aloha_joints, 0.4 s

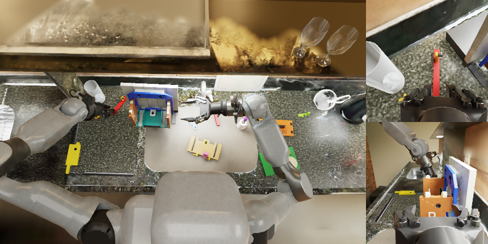R joints -33 45 5 96 37 -20 -69, 455 -12 217, 1 97 -26, 100 -1 1, 76. L joints 113 31 -50 -97 -93 23 9, 521 340 63, 43 -26 -87, -53 -85 -1, 31. Camera 50 -5 1217, 33 -1 -94, 1 -100 1
[1.978, 0.533, -0.870, -1.688, -1.623, 0.403, 0.159, 0.34, -0.577, 0.790, 0.085, 1.679, 0.644, -0.345, -1.206, 0.85]

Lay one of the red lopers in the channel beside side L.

[1.975, 0.572, -0.832, -1.653, -1.635, 0.356, 0.204, 0.34, -0.577, 0.790, 0.085, 1.679, 0.644, -0.345, -1.206, 0.85]
